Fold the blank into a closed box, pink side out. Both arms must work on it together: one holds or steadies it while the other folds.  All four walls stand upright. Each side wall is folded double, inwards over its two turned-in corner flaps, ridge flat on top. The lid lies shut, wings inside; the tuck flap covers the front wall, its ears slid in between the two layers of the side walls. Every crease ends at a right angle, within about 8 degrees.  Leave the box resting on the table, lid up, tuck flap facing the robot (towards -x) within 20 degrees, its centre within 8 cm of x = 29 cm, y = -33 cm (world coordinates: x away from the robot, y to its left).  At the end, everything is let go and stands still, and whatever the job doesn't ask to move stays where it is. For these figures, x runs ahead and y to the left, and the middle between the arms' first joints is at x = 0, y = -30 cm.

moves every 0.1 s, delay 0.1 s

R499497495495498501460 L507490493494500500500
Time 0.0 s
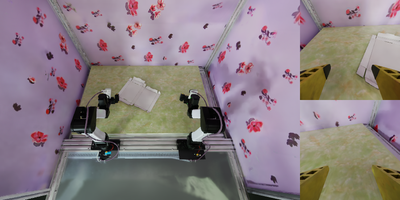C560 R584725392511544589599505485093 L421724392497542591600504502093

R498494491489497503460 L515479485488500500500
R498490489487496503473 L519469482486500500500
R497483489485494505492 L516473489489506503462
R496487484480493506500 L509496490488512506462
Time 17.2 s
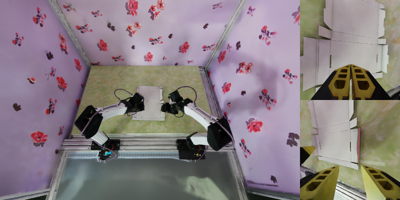C560 R532721353460589524591541497047 L488729363533585541593464500000

R497497502 L502527499498503500500
R498497502 L501526498499503500500
R498497502 L501526498499503500500
R498497502 L500526498498503500500
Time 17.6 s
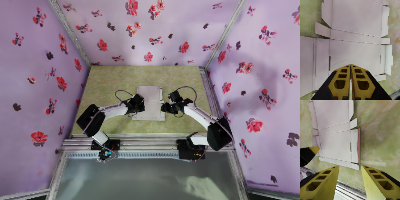C560 R532721353460588525591542496047 L488733363533585540593464500000

R498497501 L501522498498503500500
R499498501 L501519498498503500500
L500517497499503500500
L499518497498503500500
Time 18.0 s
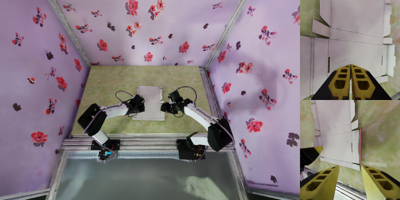C560 R531720353459588526590543497047 L488734363533585541593464500000

L499518496498503501500
L499517496498503501500
L499515497498503501500
L499508498
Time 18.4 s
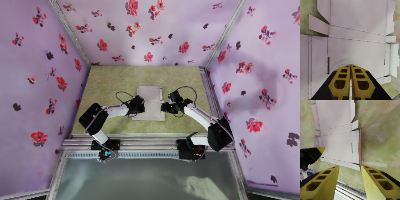C560 R531720353459588526590543497047 L488737363533586539593464499000

L501502501
hold
hold
hold
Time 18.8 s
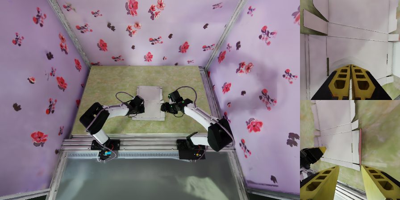C560 R531720353459588526590543497047 L488738363534586538593464498000

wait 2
L499503499
L499506499
L499508499
L499508500
L500508500
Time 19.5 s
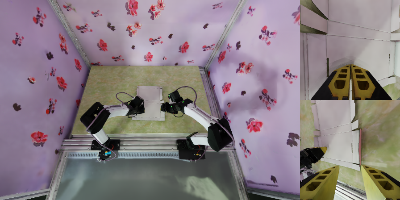C560 R531720353459588526590543497047 L488740362534586538593464498000

L499509499
L500500500500500500500
L500500500500500500500
hold
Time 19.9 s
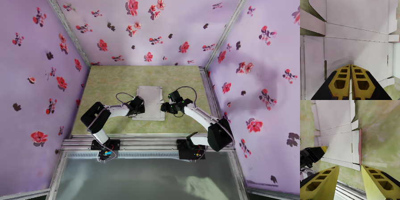C560 R531720353459588526590543497047 L489740363536585540593462497000

hold
R501503486498499505482 L499503499
R502506473496497510482 L500504499
R502507461494496514491 L500504499
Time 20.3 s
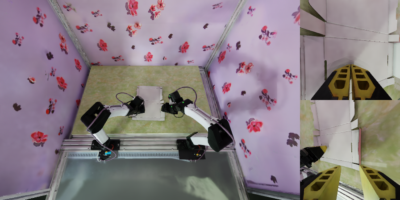C560 R532721351459588525590543497034 L489740363536585540593462497000

R499503462494495517500 L499504499
R494499474495495515500 L499504498
R492505486497496511500 L498504498
R491510494499496508500 L498504498
